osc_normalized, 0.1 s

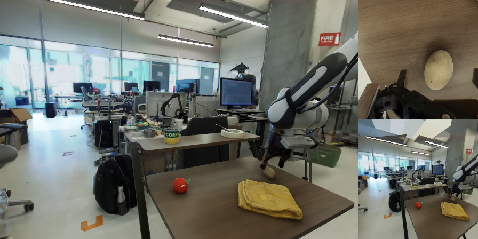R 742 -133 39, 14 -3 -99, 17 99 -1, 89. Camera 263 526 361, 90 -40 -17, -40 -92 4

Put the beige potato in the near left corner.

[0.003, 0.000, -0.013, 0.000, 0.000, 0.000, -0.99]
